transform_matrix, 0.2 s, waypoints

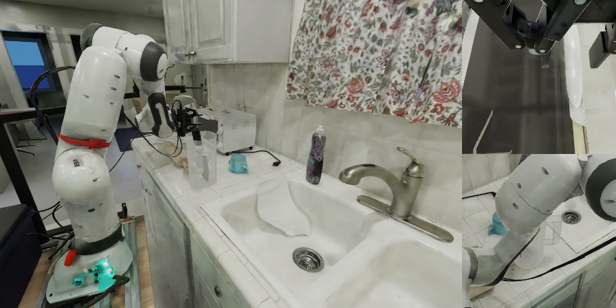R 499 523 385, 97 23 -8, 8 1 100, 47. Camera 123 -612 658, 41 83 -38, 89 -45 0
matrix: -0.232 0.083 0.969 0.499 0.973 0.013 0.232 0.523 0.007 0.996 -0.084 0.385; gripper: 0.047

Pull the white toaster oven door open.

matrix: -0.265 0.053 0.963 0.498 0.964 0.015 0.265 0.529 0.000 0.999 -0.055 0.394; gripper: 0.046
